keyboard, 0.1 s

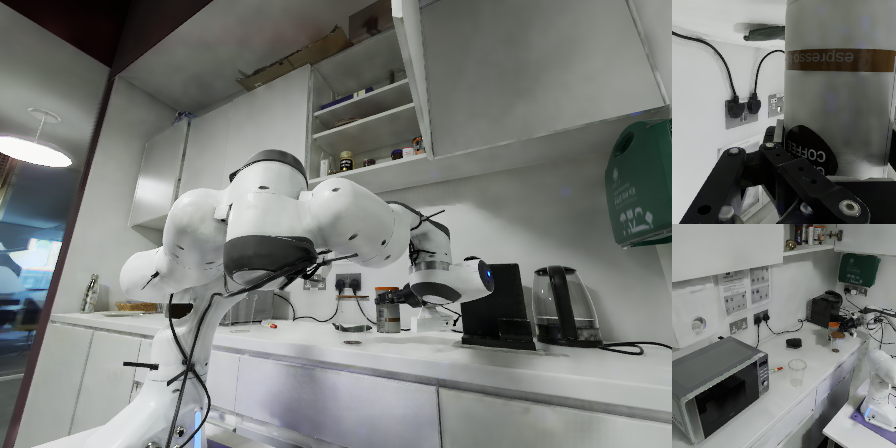R 158 9 880, -49 18 85, -87 1 -50, 73. Camera 530, 0 -26 96, 100 -2 0

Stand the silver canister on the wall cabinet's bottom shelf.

> r20 w1 e1 x40
